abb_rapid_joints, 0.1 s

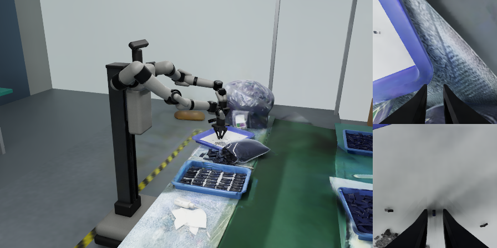R joints -30 -32 -47 -37 -76 -2 -77, 445 217 21, 0 0 -100, 60 80 0, 18. L joints -8 66 -1 -91 -36 -53 -76, 404 425 75, 0 0 -100, -69 73 0, 18. Camera 906 -1720 836, -32 88 -34, 94 34 0
T_ROB_R: MoveAbsJ [-29.6,-31.9,-46.5,-37.4,-76.4,-1.9,-77.2], vmax, fine, tool0;
T_ROB_R: g_MoveTo 17.7;
T_ROB_L: MoveAbsJ [-7.9,65.9,-1.2,-90.6,-35.5,-53.4,-76.1], vmax, fine, tool0;
T_ROB_L: g_MoveTo 17.8;

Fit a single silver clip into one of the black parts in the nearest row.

T_ROB_R: g_MoveTo 17.0;
T_ROB_L: g_MoveTo 18.6;
